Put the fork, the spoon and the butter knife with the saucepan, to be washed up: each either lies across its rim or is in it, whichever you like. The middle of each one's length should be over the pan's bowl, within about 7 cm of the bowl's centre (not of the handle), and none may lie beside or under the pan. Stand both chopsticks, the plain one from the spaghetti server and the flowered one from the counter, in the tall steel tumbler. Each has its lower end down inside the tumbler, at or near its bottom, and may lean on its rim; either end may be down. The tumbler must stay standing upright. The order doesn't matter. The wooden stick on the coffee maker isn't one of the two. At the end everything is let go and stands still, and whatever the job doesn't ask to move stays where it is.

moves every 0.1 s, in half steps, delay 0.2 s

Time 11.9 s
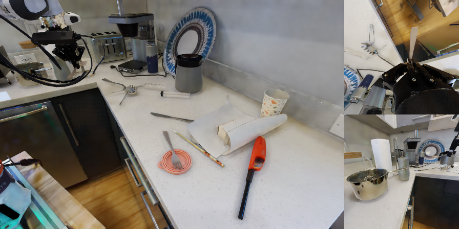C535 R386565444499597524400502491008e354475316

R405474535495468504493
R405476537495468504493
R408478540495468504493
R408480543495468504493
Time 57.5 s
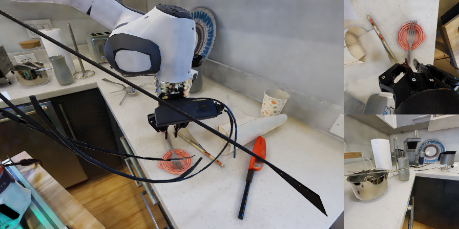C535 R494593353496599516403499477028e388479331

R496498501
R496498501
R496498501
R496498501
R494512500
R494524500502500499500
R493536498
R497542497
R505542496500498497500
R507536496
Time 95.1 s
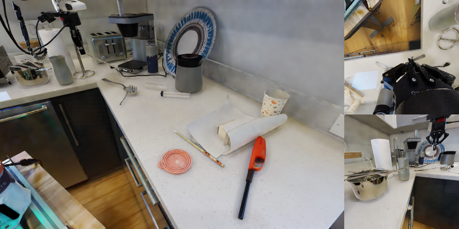C535 R387554466503600502469499595005e366478346

R415434542490534540496
R416432541490534540496
R417428538490534540496
R417426538493532541496
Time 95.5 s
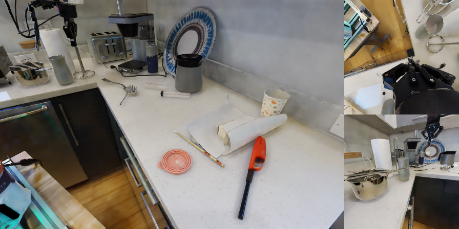C535 R376546472485599500485498599005e370480353

R418424537494532542496
R418424534496532541496
R418424531496532541496
R417424530496532541496
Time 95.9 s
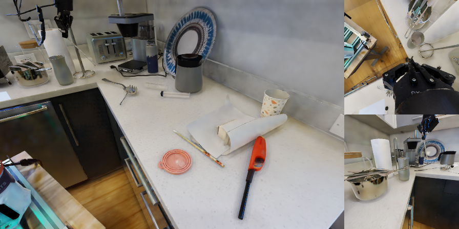C535 R365536478467594503500497600005e373483357

R416424531497532540496
R415428534500532540496
R415432537502532538496
R415438537502528533496
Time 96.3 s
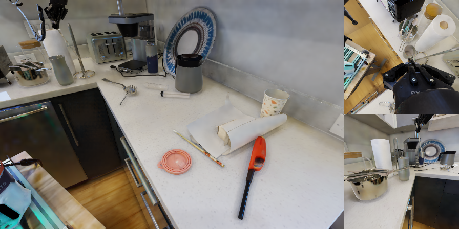C535 R354527483451587510515498599005e373483358

R415446534501524528496
R433462521500518518496
R436472518498512513496
R439478516497508508496
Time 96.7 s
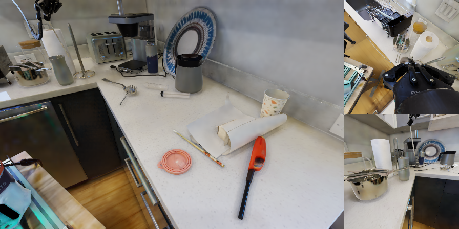C535 R344518489440578519527497596005e372483358

R441480517497508508496
R448480516495506507496
R456486517495506507496
R465490517497504505496
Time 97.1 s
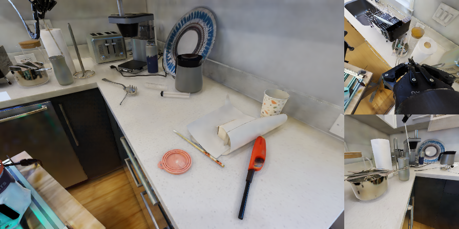C535 R336517491439577521529498596005e371483359

R470494518497504505496
R472494516495504504496
R473494515495504504496
R473494515497504503496
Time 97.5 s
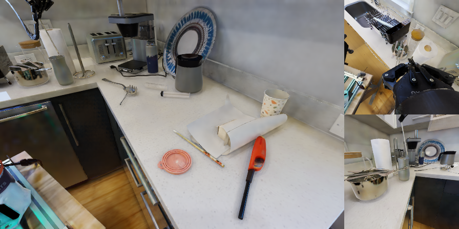C535 R332517493438576521529498596005e370484360

R475494514497504503496
R479492510496504501496
R485490507496504501496
R490488506496506501496
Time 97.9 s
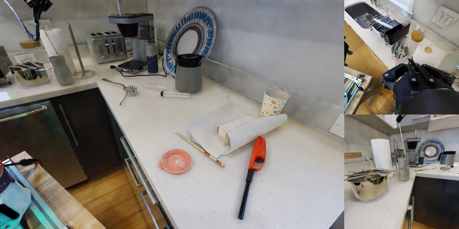C535 R329517494437575521529498596005e370484362

R491488505496506501496
R491488505496504501496
R491490505
R493490504
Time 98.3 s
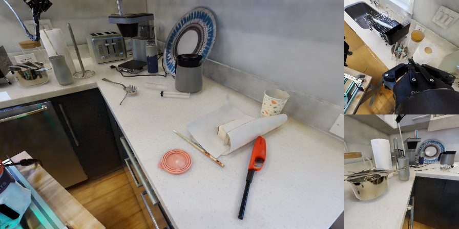C535 R329517495438575521530499595005e370485362

R496494501
hold
hold
R502500496
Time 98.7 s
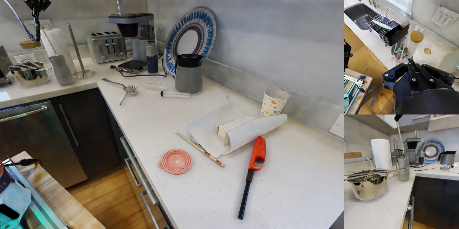C535 R328516496438575521531500595005e370485363

R503500495
R502500493
R502500493
R502500496
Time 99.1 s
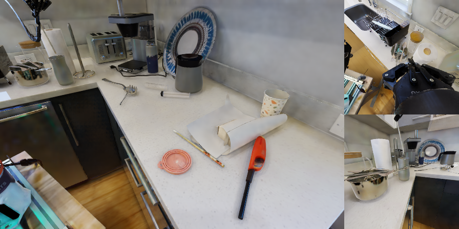C535 R328516496438575521531500595005e371486364

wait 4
R500524497
R502546496
R505574493
R506592495
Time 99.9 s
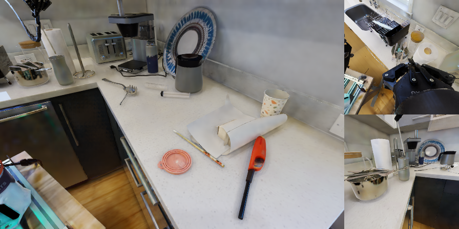C535 R328517495437576520531501595005e371486363

R506602495
R505602493507502502496
R505600490507502502496
R505598488507504502496
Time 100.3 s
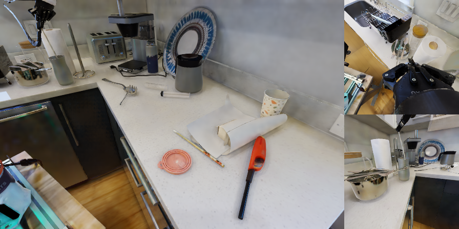C535 R329529495438576518530502595004e371486363

R505568488506504500496
R507560486506504500496
R507552486506504500496
R507552486507502499496
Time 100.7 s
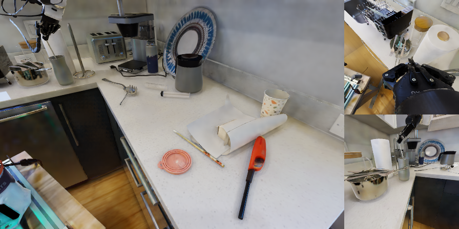C535 R329543495437576518530503595004e372486363

R506542489507502499496
R505538490507504499496
R506530492506504500496
R506528492506504500496
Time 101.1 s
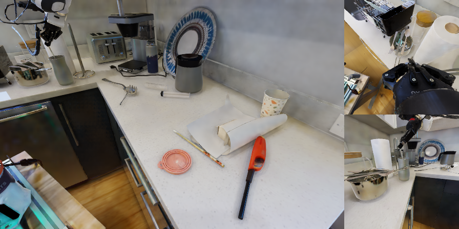C535 R329550494437576518530503595004e372485363

R506526492507502502496
R506524495507502502496
R506524495506504500496
R506524495506504500496
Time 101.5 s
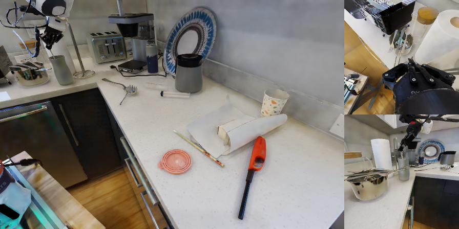C535 R330554494437576518530503595004e372485363

R505520496506504500496
R505514496507502502496
R503510497507502502496
R504506499506504500496
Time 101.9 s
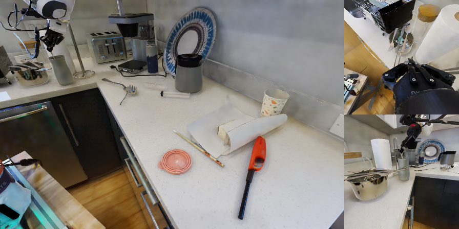C535 R330556493437576518530503595004e372485363

R504506499506504500496
R504506499506504500496
R505504496
R505502493
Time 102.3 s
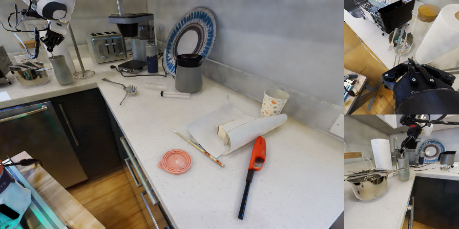C535 R330557493437575519531502595004e372485363

R505500493
R505498496
hold
hold
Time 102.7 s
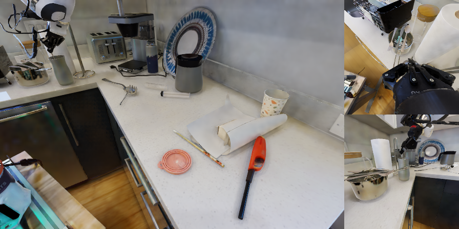C535 R330557493437575521532500595004e371485362

hold
R497502503
R497502503
R497502503
R497500503
R497500503
R497500503
R497500503500498500518
R497500503500498500518
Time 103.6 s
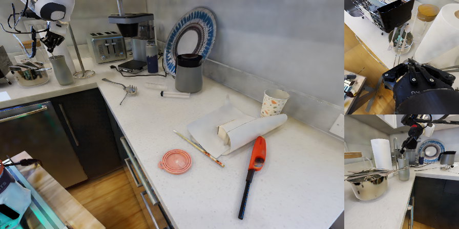C535 R331557492438575521532500595004e371484361

R498500504500500500517
R500500503500500500507
R501500504
hold
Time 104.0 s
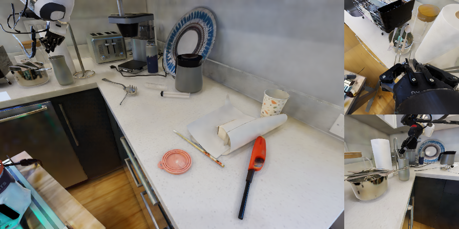C535 R330557492438575521531500595023e371484361

hold
hold
hold
hold
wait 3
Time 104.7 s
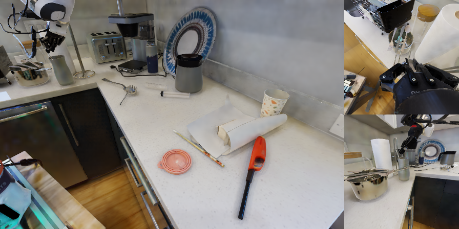C535 R330557493437575521532500595022e371484361

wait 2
R515484493
R529468488
R550466469
R566466448
R577478430497496500500
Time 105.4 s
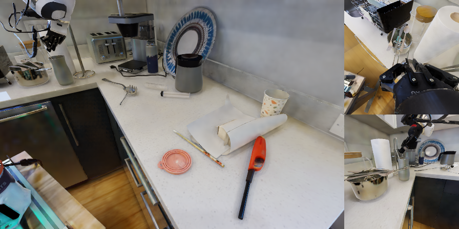C535 R332556494438575522532499595022e371484361

R579488418
R577498412499494498500
R573508407499490496500
R569512406496486493500
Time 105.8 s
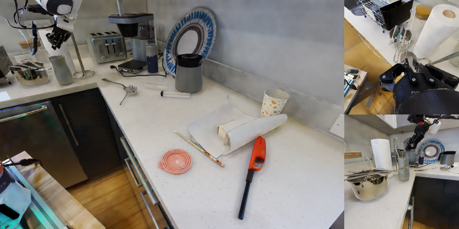C535 R344552488438575521531499595022e372482357

R566514405496484493500
R567516407496478490500
R572520406495474485500
R573522407496470483500
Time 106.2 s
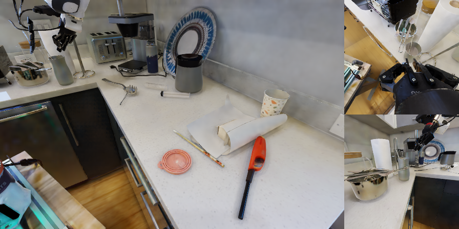C535 R355554479438577516525499597022e372481353

R573524407494468481500
R574524409496466480500
R573520410497466481500
R573518413497464481500
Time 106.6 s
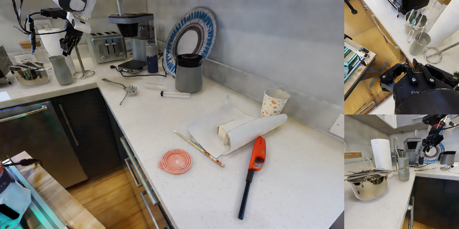C535 R366557469442581507510499599022e373480351

R574516412500464482500
R573516413500464482500
R574516412500464482500
R574516409500464482500
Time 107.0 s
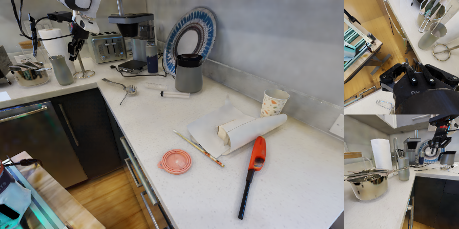C535 R377561460450586497493499600022e374480350

R572518409500464482500
R572518409503464482500
R572518406503464482500
R570516404503464482500
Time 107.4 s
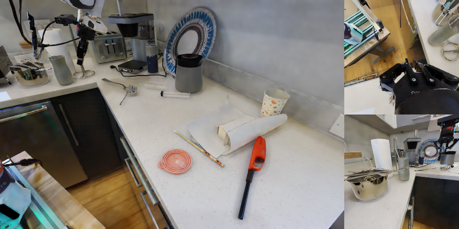C535 R389563451458590491475498597022e374479348

R570516404503466482500
R572518406506464482500
R572518409507466481500
R573520410510464481500
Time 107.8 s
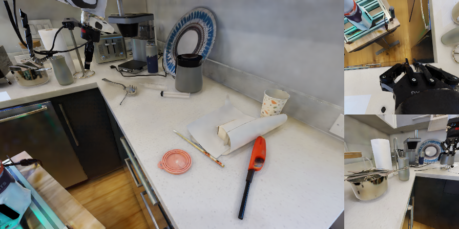C535 R400566442467593486458499591022e372478345

R573520410510464481500
R571520411510464481500
R571520411510466481500
R573520410511464482500
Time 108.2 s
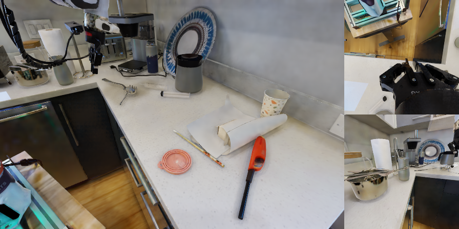C535 R411568432477596486443498582022e370476340

R571520411511464482500
R571520411511464482500
R571520411512464484500
R570518413512464484500
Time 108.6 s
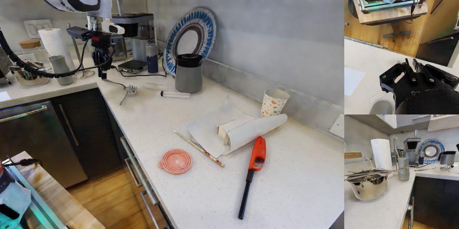C535 R423571423486598489430498571022e366475335

R569518411512464484500
R569518411512464484500
R567516413514464485500
R566516414512464487500
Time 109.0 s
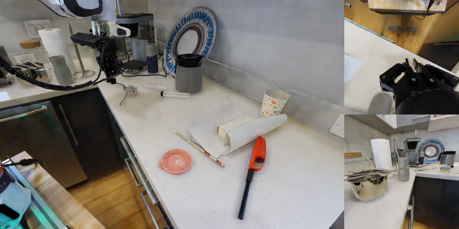C535 R435573414493600494418498558022e364474330

R567516415514464488500
R565516417514464488500
R565516419514464488500
R564516421515464490500
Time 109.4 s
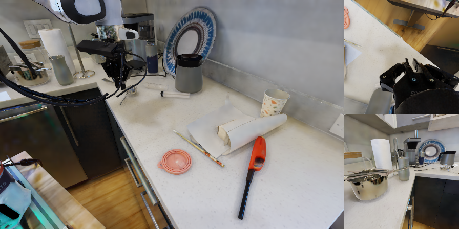C535 R445575406497600500410498544022e362474327

R561514423516464491500
R559514428519464494500
R559514430520464496500
R559514433520466496500
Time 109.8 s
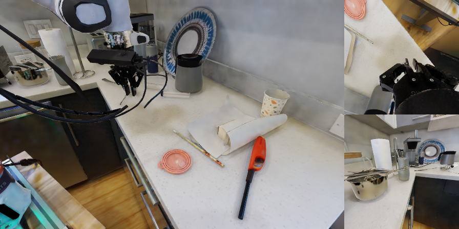C535 R458577394501600508403499525022e363474324

R563516435519466497500
R567518437519464497500
R571518441519464497500
R575516443517464498500
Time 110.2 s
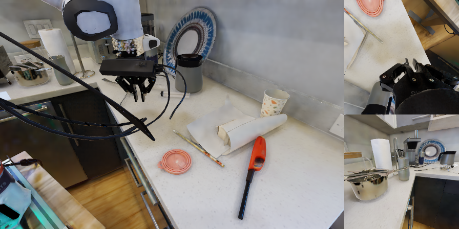C535 R467577385501599516401499510022e365474322

R579514445517466498500
R579514445517464501500
R576512444517464504500
R576510442518464506500
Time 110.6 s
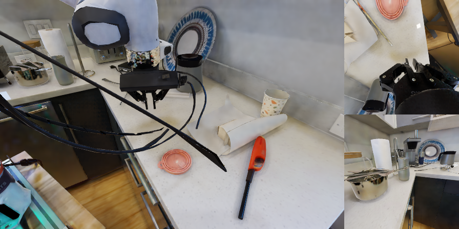C535 R479580374498597526400501491022e372475324

R578510443517464507500
R579510445517462507500
R579512445518462508500
R582512445518462508500
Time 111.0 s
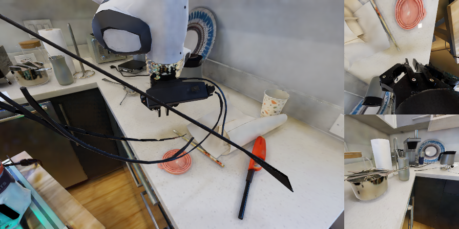C535 R489581365492594533403501474022e383477328

R583514443518464508500
R583514443516464510500
R585514445518464511500
R586516444516468510500
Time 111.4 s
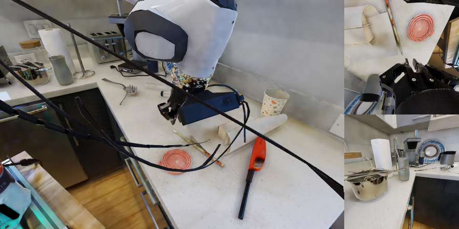C535 R499582357484591537409500459022e395482332

R588518442516470510500
R586520444515476508500
R585520445512480508500
R565514462511486506500
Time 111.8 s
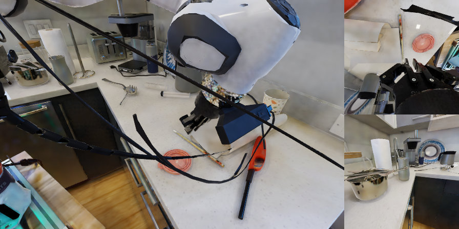C535 R511584347473588539417499444022e413494333

R559512467510488505500
R552510471510492502500
R549508471510494502500
R539506474510496502500
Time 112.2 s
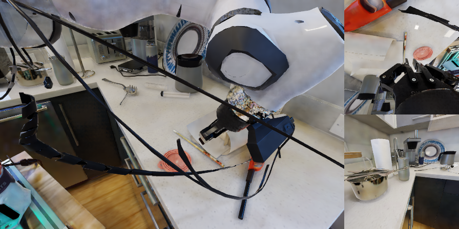C535 R520587341468587538421498438022e425506330

R533508477510496502500
R525510481508498501500
R521508484510498499500
R518506487510500499500
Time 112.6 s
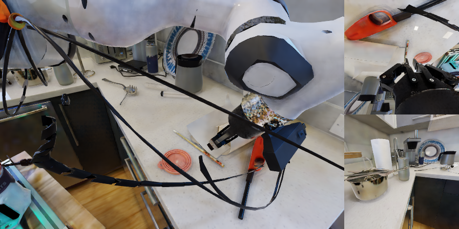C535 R525590337466586538423497437022e431514327

R514504488511500501500
R512504487511500501500
R512504487510500502500
R511502488510500502500
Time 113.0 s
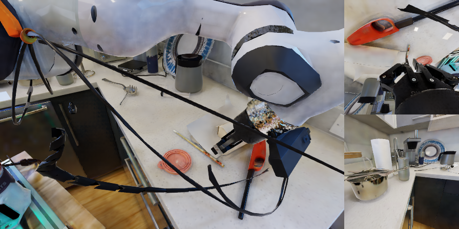C535 R527592336466587537423498436022e434518325

R508498491510500499500
R505494493510502499500
R502490496510502499500
R502488496510502499500
